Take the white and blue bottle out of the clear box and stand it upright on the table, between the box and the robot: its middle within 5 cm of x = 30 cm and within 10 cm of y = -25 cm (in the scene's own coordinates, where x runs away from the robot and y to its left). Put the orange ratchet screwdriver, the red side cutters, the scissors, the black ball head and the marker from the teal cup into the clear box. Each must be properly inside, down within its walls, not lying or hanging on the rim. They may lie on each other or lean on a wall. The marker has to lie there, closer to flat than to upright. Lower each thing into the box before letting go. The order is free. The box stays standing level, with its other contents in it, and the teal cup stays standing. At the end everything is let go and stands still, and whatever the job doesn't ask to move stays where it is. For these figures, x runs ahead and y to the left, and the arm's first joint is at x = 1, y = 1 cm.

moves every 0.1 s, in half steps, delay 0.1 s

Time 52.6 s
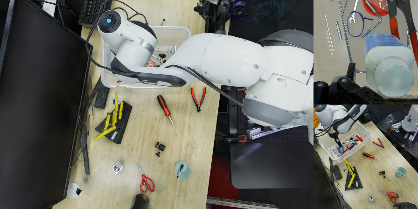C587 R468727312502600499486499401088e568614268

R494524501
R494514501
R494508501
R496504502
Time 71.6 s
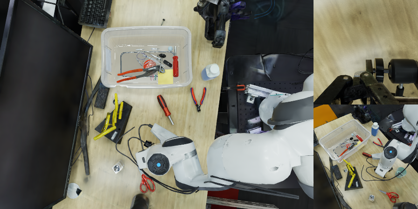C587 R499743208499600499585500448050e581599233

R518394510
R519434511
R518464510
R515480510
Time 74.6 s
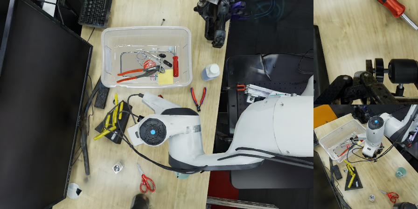C587 R496713244499600501592501462050e597585247

R491444644497468498490
R484458647497468498490
R481476649497468498490
R479488648497466498490
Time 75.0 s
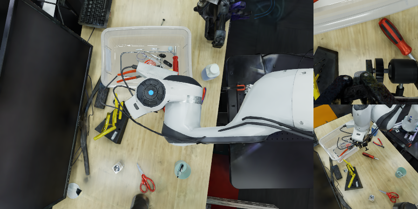C587 R496705269499600502597501475050e599583253

R473510646496466499490
R468528646494466498490
R464570631494470498490
R463606615492474497490
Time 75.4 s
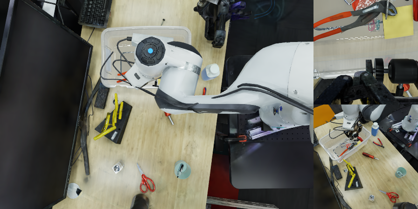C587 R495704291499600503599501488050e597585258

R461640582491478499490
R458662558493482500490
R460660533493486503490
R463650518492490504490
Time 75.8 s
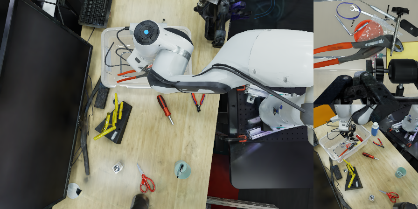C587 R495722307502600503600498497050e586593264

R467626506492492504490
R470606501492494504490
R471580497492496504490
R471562492491496506490
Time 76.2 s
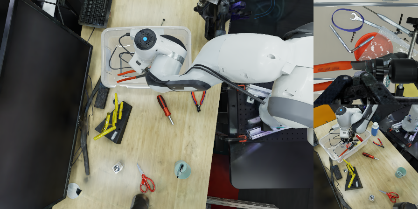C587 R493741309503600504600497499050e576603268

R474544492491496506490
R477534491491496506490
R480524491491496506490
R480518491492496504490
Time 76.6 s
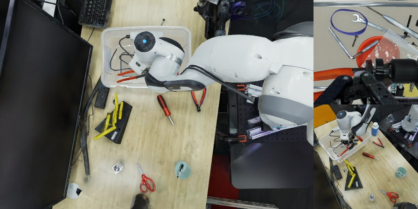C587 R493746310503600503600497500050e573607269

R481514489492496504516
R481514489492498504516
R482514490492498504516
R483516489492498504513
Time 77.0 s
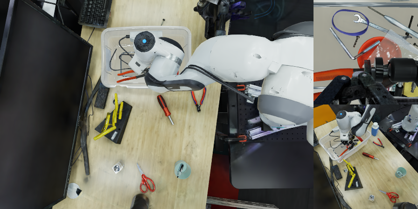C587 R492746310502600503600498500060e573607269

R487516491493496503500
R491514496
R494508498
R497502501
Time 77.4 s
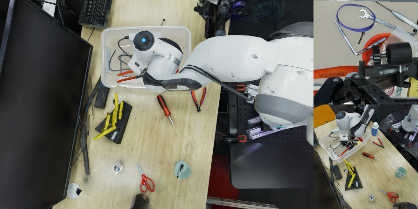C587 R490748308501600500600499501066e572608270

hold
R501496498
R501496498
R503496499
R503496499
R503496499
R503496499
R503496499
R503496499
R503496499
R503496499
R503496499
R503496499
R503496499
R503498499
R504498498
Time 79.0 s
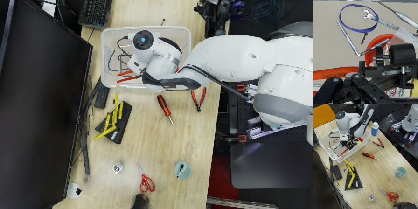C587 R490748309500600500600500501066e572609270

R504500498
R506500499
R506490499
R504480498
R503446495
R506418492
R510382471503496499500
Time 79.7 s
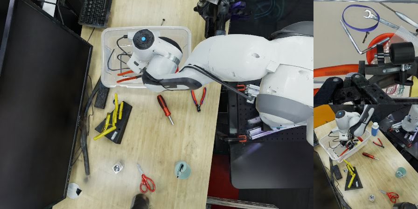C587 R489745309499600500600501501066e574607269

R516358452507492500500
R524350429512486501500
R531352415514482500500
R543376398519482501500
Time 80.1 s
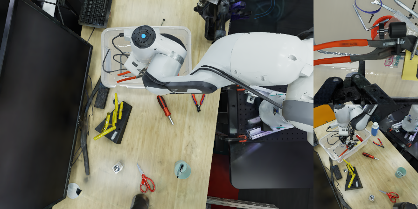C587 R488725302496600501600504507066e583596265

R550400388522480500500
R559440378526478501494
R561470372528476502494
R562504370527474504491
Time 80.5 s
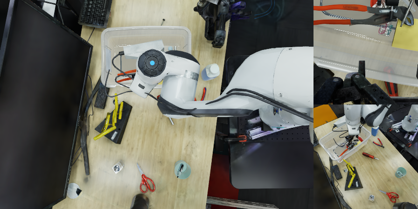C587 R494710284495599509598504520063e596585257

R561524375525474505500
R560554388524476507500
R554576399524478507500
R544604421520482506500
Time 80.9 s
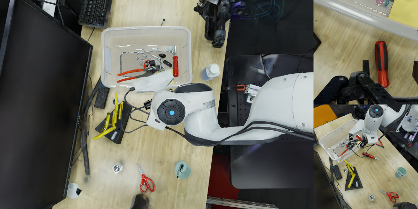C587 R503715264491598519594501535057e602582251

R532624439514488505500
R514626461509492504500
R500622476508494503500
R489598488508496503500
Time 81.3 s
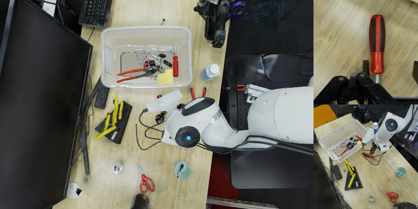C587 R512730254489596525591500542057e598584248

R483572493508498503500
R475542498507500505500
R468520500505500506500
R467510502505500506500
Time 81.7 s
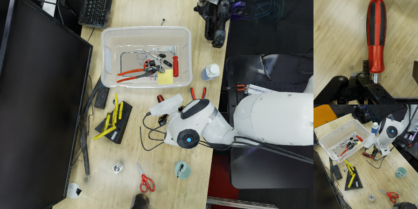C587 R514740252489596525590499543057e591588246

R469508503505500506500
R472508502505500506500
R473510504507500505500
R477510501505502503500
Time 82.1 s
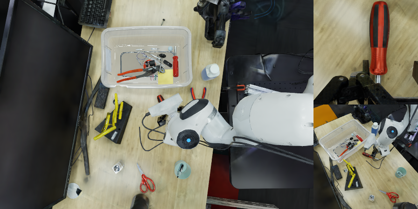C587 R512740252488596526590499544057e590589246

R484510501
R492508502
R496504502
hold
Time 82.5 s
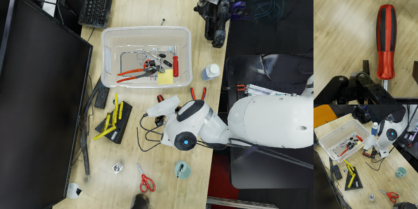C587 R510742252487595528590500543057e588590245

R502496501
R504494501
R504496501
R504496501
R504496501
R504496501
R504496501
R504496501
R495502511
R486510524
R485534526
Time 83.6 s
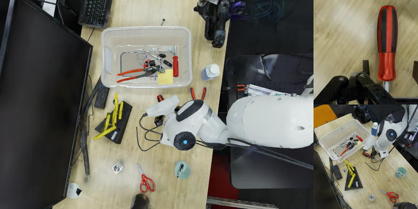C587 R509742253487595528590500543057e587591245

R483558525
R485570514
R489574505
R491562499
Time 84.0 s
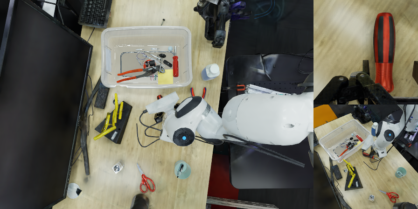C587 R509746256487595529590499543057e584593245

R489546498
R486528495
R486518495
R486512495
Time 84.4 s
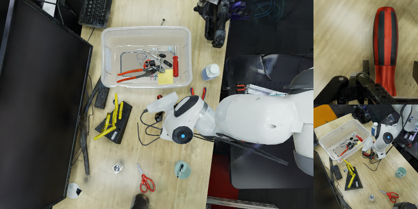C587 R510752257488595529590499543057e580597244

R488512497
R489512498499498502460
R489512498499498502460
R492512497499498502460
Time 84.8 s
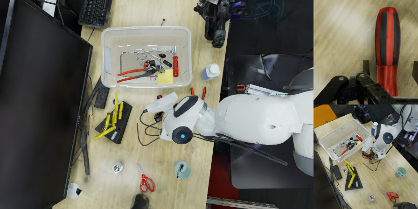C587 R509752257487595528590499543042e580597244

R494512498499500502460
R497508498500500500473
R499502497500500500473
R498502499500500500473
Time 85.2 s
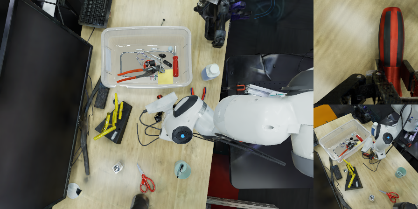C587 R509752256487595528590500543027e580597244

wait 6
R499490497
R499478497
R499440497
R501400498
R506368502
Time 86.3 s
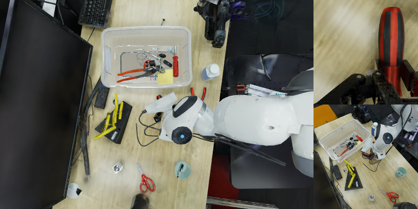C587 R507751256486595528590500543027e581596244

R512348503
R525364505
R537392506496500495490
R543432505495498494490
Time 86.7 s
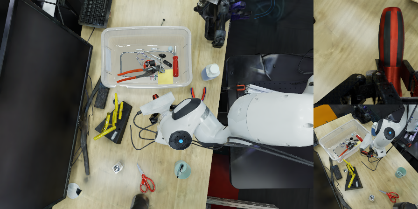C587 R503734256484594530590502543027e590589246

R541462504496498492490
R538478504496498492490
R534484504496500492490
R529482503496500492490
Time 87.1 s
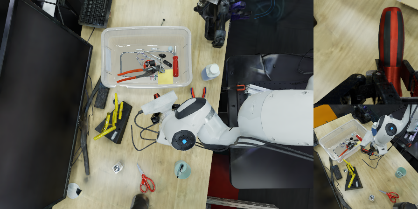C587 R505730256484594529590502543027e595586247

R528480502497498493490
R524480504
R518480502
R512486501
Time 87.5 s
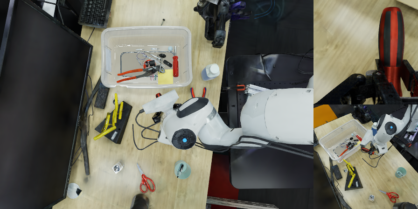C587 R507729256487595528590500543027e596585248

R506494499
hold
R498506499
R496506499
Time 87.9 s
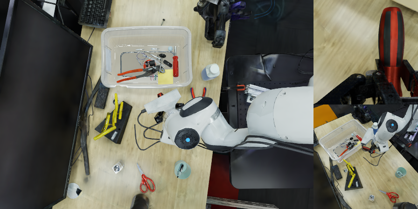C587 R509727256487595528590500544027e599584248

R494506501
R494506501
R493506500
R493506500
R493504500
R493504500
R493492503500502500490
R492478504497504501490
R491440513497506501490
R490404522496508502490
R488368543495518504490
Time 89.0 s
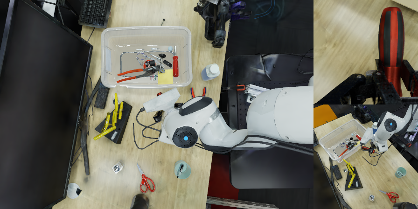C587 R508725257488596526591500542027e600583248

R488346557491524506490
R485346575488532507490
R483358585487538505490
R478390599483544503490
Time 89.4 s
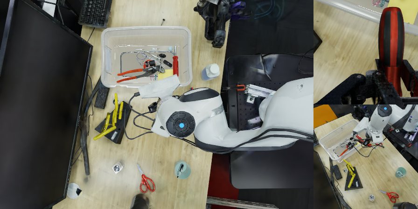C587 R504705265489597523596504529027e610579251

R473416607481548504490
R468448614482552502490
R463470618482554502490
R456498618482554498490
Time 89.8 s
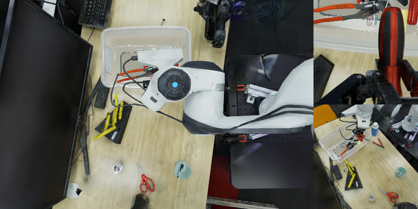C587 R502692281492599515600507504027e613578254

R450520619483556496490
R447552616485554494490
R448576612486554495490
R452608598489548495490
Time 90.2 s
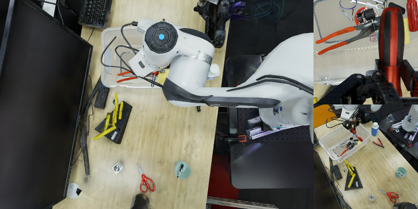C587 R497694298495600506597506478027e604582258

R459630586490544493490
R461644568495536494490
R463650557498532496490
R468642543501524498490
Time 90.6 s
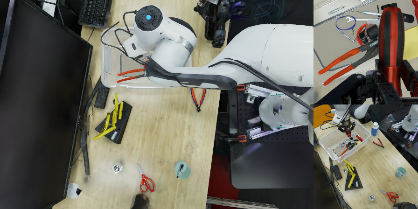C587 R494713309500600500592500460027e589591263

R473630532500520500490
R476608520502514501490
R480590515502512501490
R480566511503510502490
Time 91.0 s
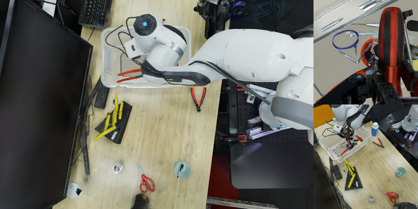C587 R492734313501600499589498454027e578601267

R482548509502508504490
R484530509502508504490
R487520508501508503490
R489510509501508503490
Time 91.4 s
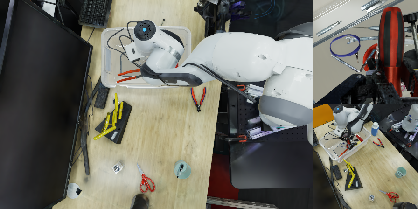C587 R492742313501600499589498454027e574606268

R489504509503508502490
R489502509503506502517
R490502508503506502517
R490502508503506502517
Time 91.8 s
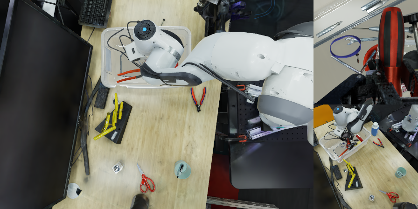C587 R492742313501600499589498453029e574606269

R490504508503506502512
R494506505502506501500
R497506505
R498506503
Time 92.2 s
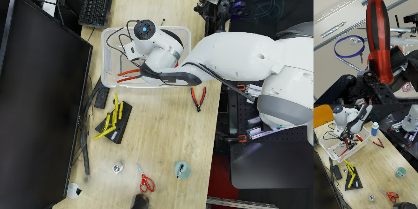C587 R490742314500600499588500452044e574606269

R501504503
hold
hold
hold
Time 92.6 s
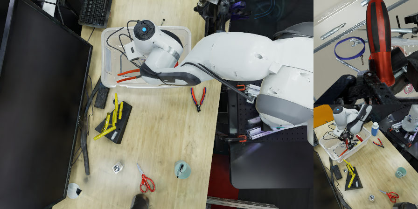C587 R490743314500600499587500451044e573607269

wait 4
R502488501
R502476501
R503440492
R509408484
R520370453498502499500
R533344423
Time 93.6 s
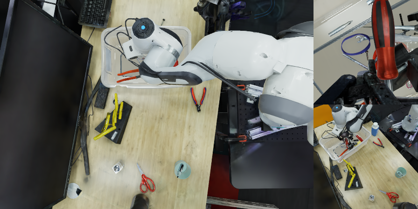C587 R488737314498600500587501451044e575604268

R548346383497504498500
R563362354496506499500
R575400333496506499500
R583434322496506499500
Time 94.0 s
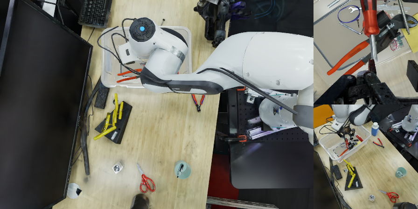C587 R489714297496600498585502448044e587592261

R587466320496508499500
R583484322496508499500
R578496326496508502494
R576500329498508503494
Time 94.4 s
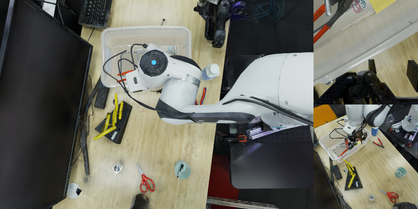C587 R497711269496600495583500444044e598584254

R572506331497508505492
R571508333497508505500
R570512334497508505500
R568514336495510504500
